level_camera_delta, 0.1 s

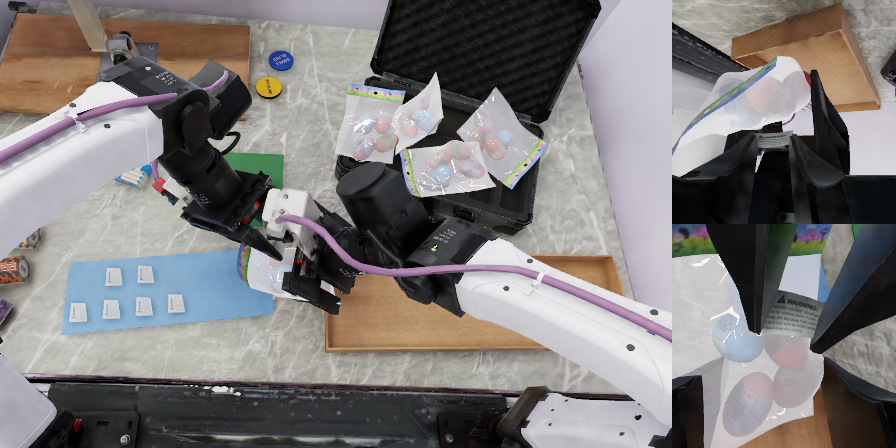R 7 605 199, -75 66 11, 15 1 99, 68. L -28 559 220, 44 86 -25, 49 1 87, 25. Camera 707, 8 91 41, 100 -9 0

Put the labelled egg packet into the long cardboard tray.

R500500500500500500493 L508502492500500500495
